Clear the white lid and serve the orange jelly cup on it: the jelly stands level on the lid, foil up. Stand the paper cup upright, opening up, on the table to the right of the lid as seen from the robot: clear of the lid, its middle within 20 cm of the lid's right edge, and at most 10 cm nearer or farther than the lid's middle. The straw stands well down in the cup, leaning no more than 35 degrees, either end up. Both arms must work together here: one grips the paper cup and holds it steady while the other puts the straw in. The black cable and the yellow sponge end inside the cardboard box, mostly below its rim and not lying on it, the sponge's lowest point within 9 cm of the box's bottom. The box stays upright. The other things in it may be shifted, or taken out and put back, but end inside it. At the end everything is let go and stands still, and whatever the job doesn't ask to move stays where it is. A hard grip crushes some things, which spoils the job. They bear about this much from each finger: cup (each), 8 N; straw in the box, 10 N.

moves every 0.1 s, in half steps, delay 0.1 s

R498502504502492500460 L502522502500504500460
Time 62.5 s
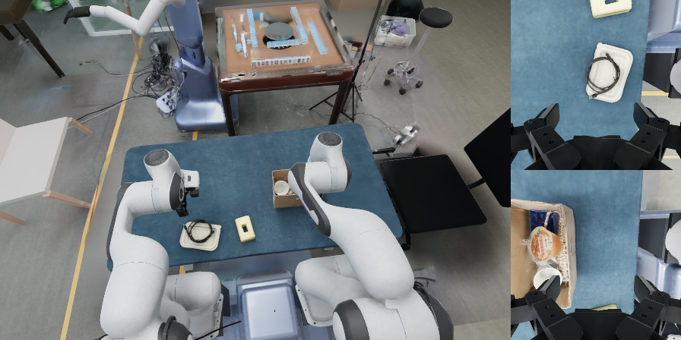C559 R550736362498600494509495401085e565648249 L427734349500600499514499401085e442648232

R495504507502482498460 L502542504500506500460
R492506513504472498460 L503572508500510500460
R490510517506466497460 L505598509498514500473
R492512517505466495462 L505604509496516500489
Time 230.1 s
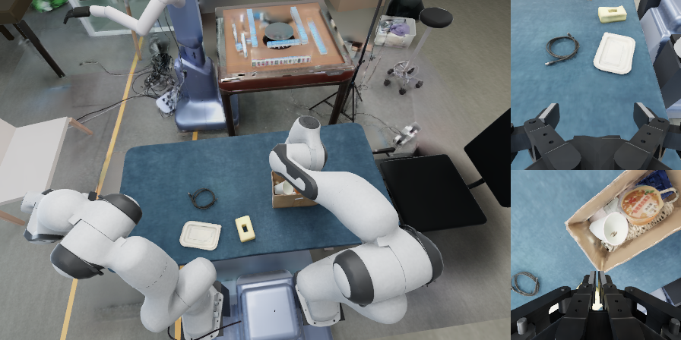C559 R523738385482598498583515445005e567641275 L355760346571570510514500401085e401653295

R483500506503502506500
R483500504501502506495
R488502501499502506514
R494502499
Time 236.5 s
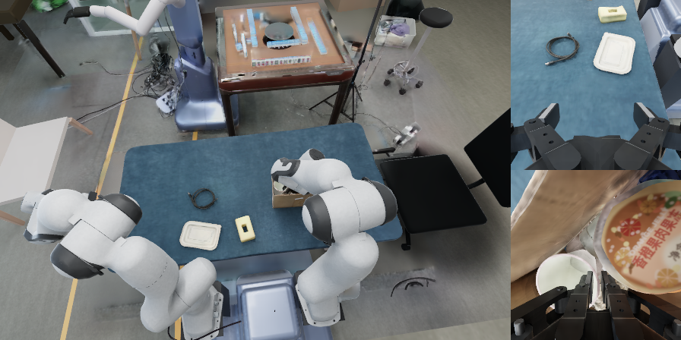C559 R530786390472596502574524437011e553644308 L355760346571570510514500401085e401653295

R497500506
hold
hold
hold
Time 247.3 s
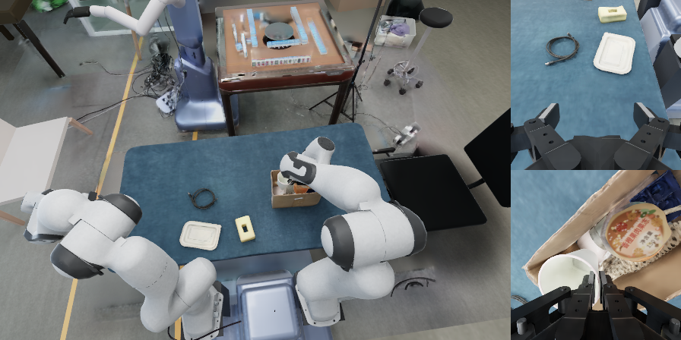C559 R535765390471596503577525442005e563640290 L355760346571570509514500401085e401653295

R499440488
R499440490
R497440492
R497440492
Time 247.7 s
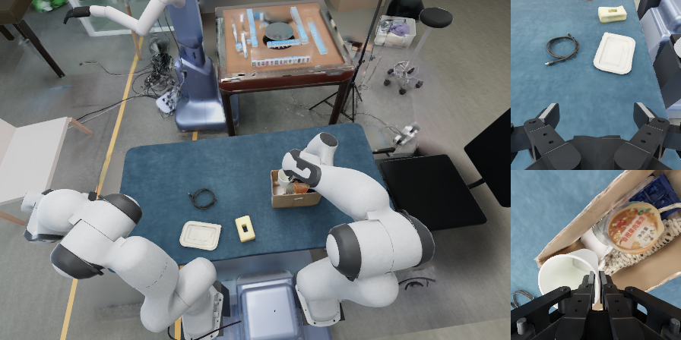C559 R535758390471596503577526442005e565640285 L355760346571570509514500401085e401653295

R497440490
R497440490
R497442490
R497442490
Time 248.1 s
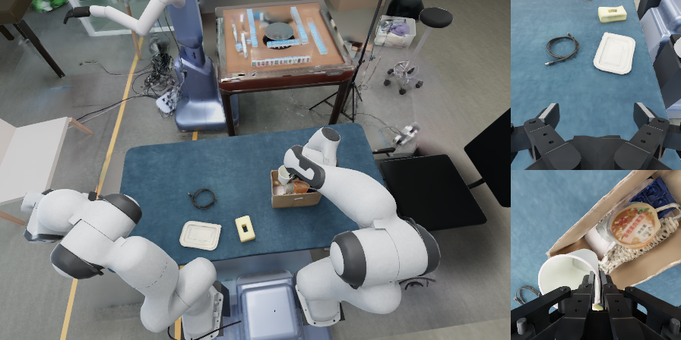C559 R535751390470595503577526442005e566640281 L355760346571570509514500401085e401653295

R497442490
R497442490
R497444490
R497446490
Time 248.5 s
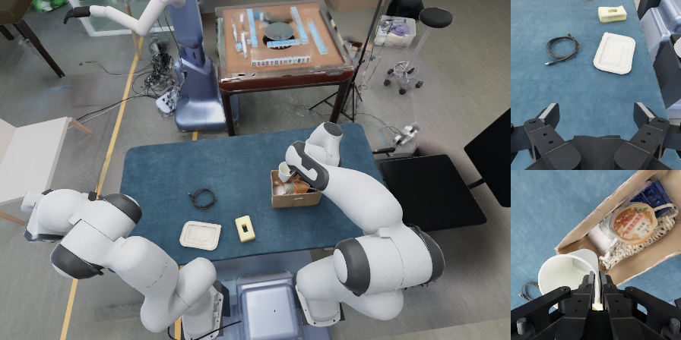C559 R535744390470595503577526442005e567641278 L355760346571570509514500401085e401653295

R497450488
R495456487
R495460487
R495468487
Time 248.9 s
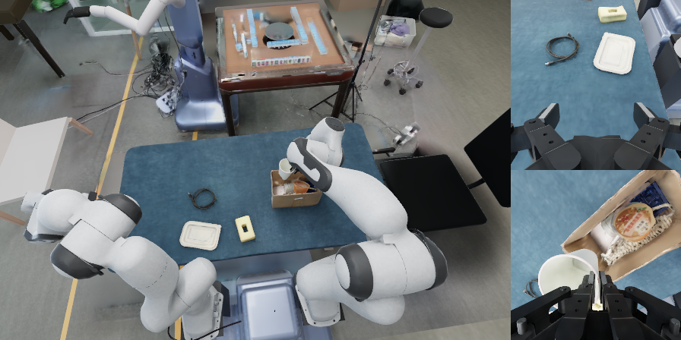C559 R535738390470595503577526441005e568641275 L355760346571570509514500401085e401653295

R497474490
R497480490
R497484490
R497488488
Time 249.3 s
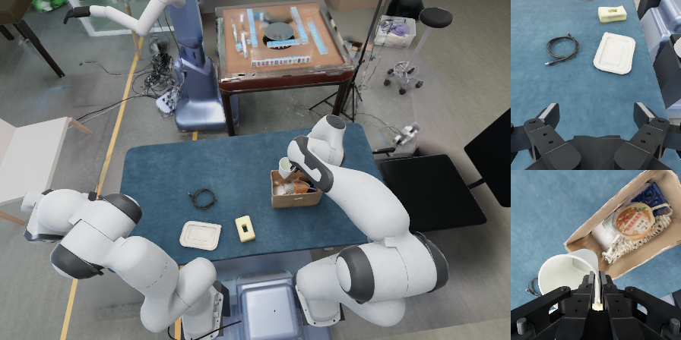C559 R535737390470595503577526441005e568641274 L355760346571570509514500401085e401653295

R495488487
R497490490
R497492492
R499496494
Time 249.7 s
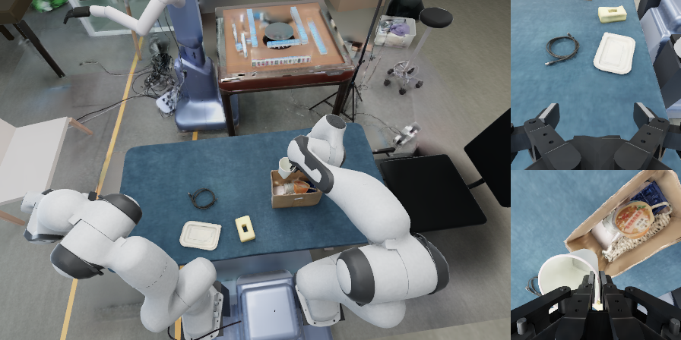C559 R535735389470595503577526442005e568641273 L355760346571570509514500401085e401653295

R500500496
R500504498
R500506498
R500506498
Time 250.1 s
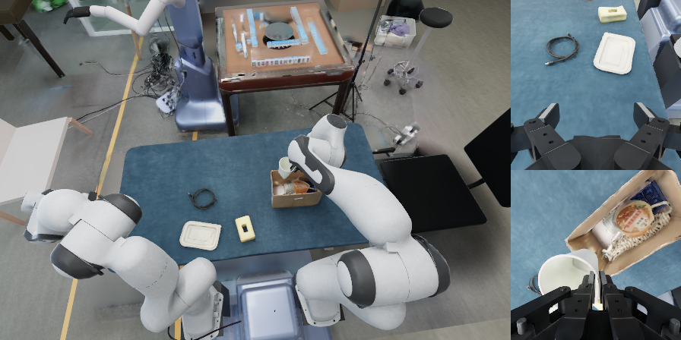C559 R535735389470595503577526442005e569641272 L355760346571570509514500401085e401653295

R500504500
hold
hold
hold
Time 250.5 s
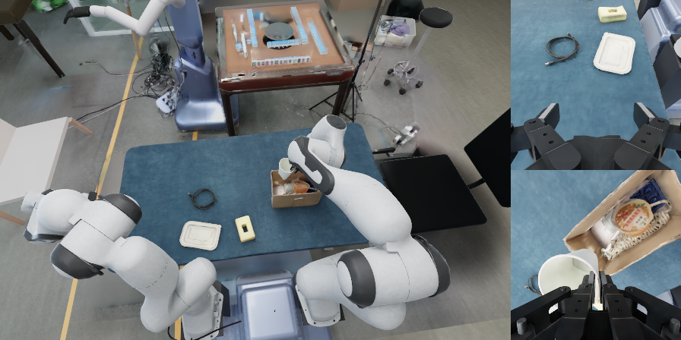C559 R535735388470595503577526442005e569641272 L355760346571570509514500401085e401653295

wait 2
R500498500
R498498496
R499498490
R500498484
R500498482
R500498480
R501498478
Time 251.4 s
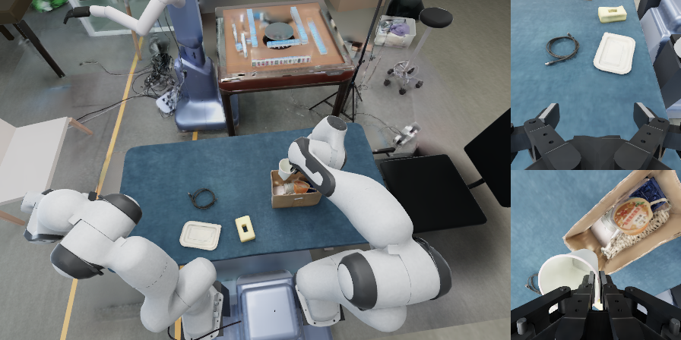C559 R535735387469595503577527442005e569642270 L355760346571570510514500401085e401653295

R500498480
R502500484
R501500490
R503500494
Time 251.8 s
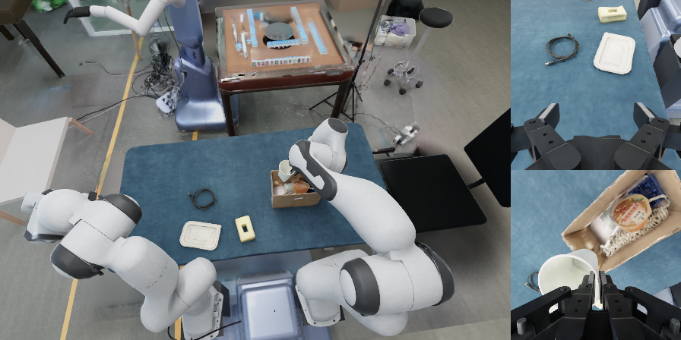C559 R534735385469595503577527442005e570642268 L355760346571570510514500401085e401653295

R502500496
R502500496
R500500496
hold
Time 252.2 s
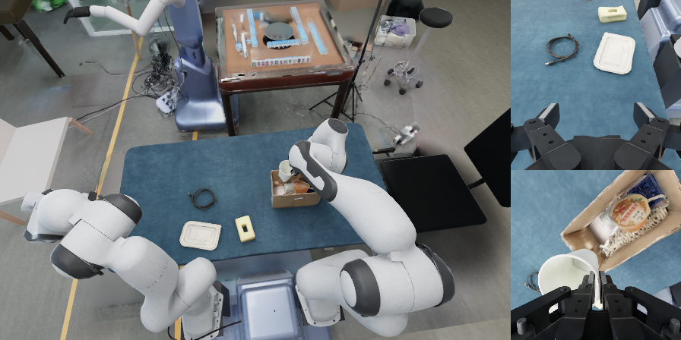C559 R535735385470595503577527442005e570642268 L355760346571570510514500401085e401653295

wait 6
R500500496
R501500492
R501498488
R500498484
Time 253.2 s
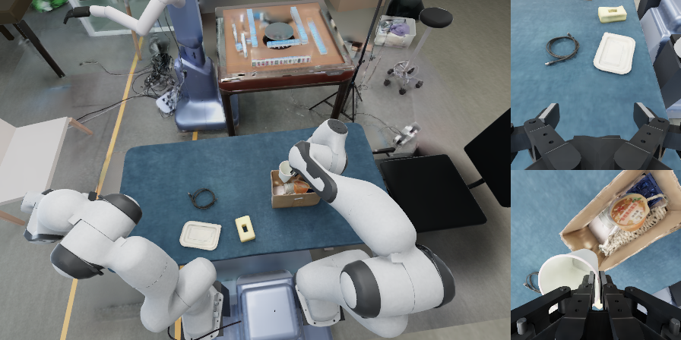C559 R535735384470595504577527442005e570642267 L355760346571570510514500401085e401653295

R499498488
R499498490
R501498494
hold
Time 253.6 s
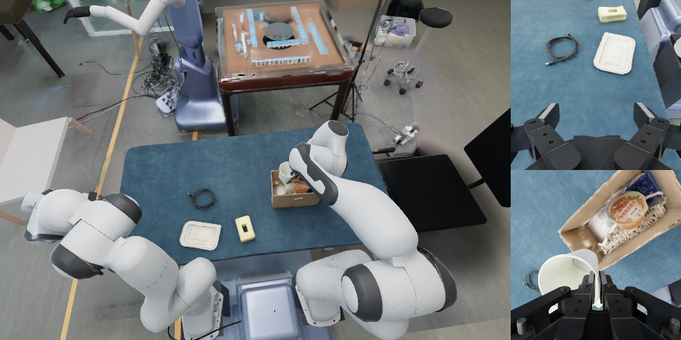C559 R535735382470595504577527442005e570643266 L355760346571570510514500401085e401653295

hold
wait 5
R500498498
R501498494
R499498490
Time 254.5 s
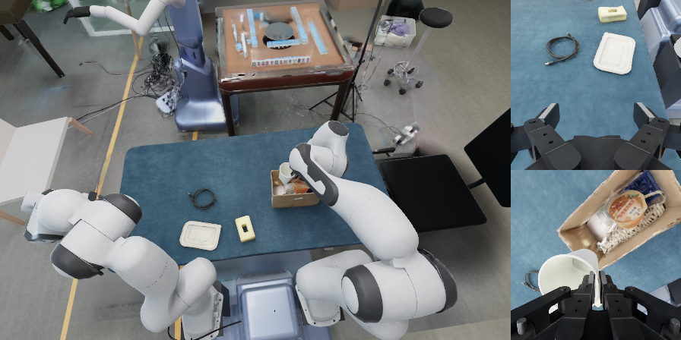C559 R535734382470595503577526442005e570643265 L355760346571570509514500401085e401653295

R500498486
R499500488
R501502492
R500502496
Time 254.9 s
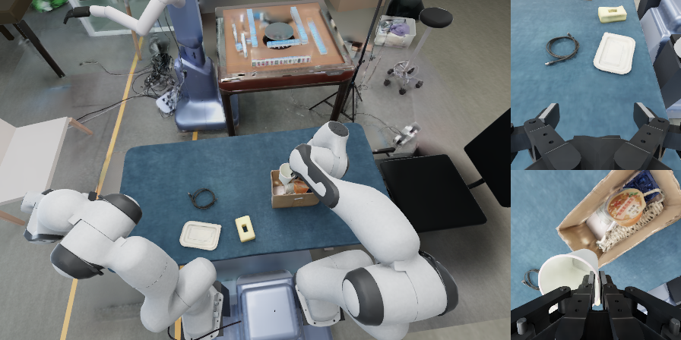C559 R535734381470595503577526442005e571643264 L355760346571570509514500401085e401653295

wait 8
R500500496
R501500492
R501500488
R502498486
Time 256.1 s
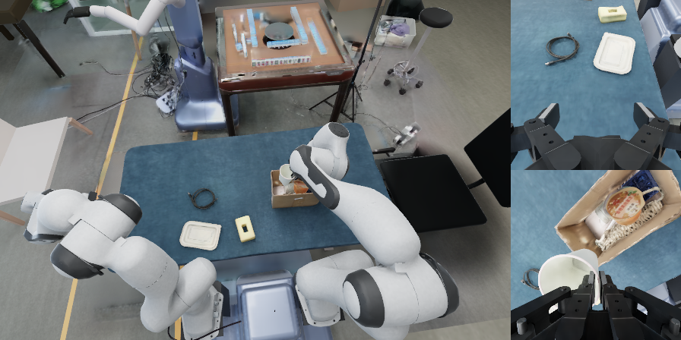C559 R535734380470595503577526442005e571643263 L355760346571570509514500401085e401653295

R501498490
R501498492
R500498496
hold
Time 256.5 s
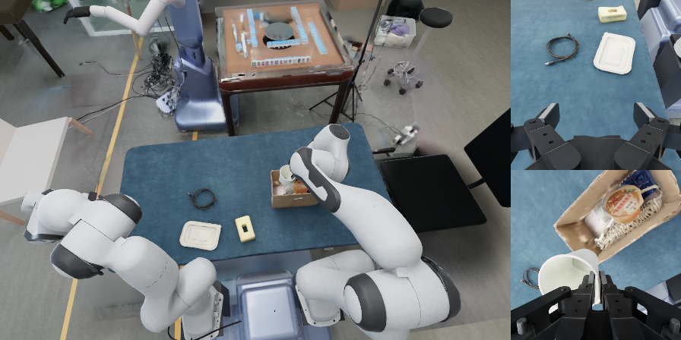C559 R535734378470595503577527442005e571644261 L355760346571570509514500401085e401653295

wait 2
R501500494
R499500490
R500498486
R500498482
R500498486
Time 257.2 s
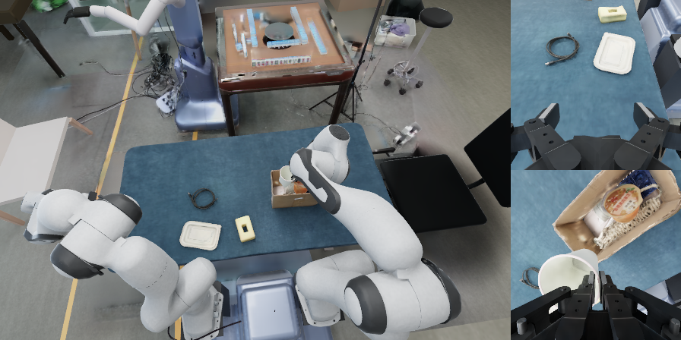C559 R535734377470595503577526442005e572644260 L355760346571570510514500401085e401653295

R501498490
R501498494
R500498496
hold
